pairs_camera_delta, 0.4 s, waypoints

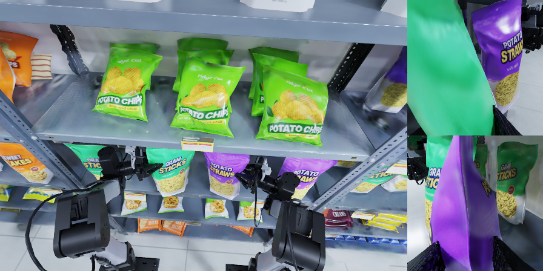R 133 138 756, -90 -35 27, 44 -61 66, 38. L -172 103 760, 96 -18 21, 27 74 -62, 33. Camera 865, 3 -66 -75

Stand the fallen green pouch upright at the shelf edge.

R: position x=-3 y=+8 z=+16 rotation rx=-1.2 ry=+1.3 rz=+1.2 grip=-38 | L: position x=+6 y=+10 z=+9 rotation rx=+2.5 ry=-2.6 rz=-0.8 grip=-33
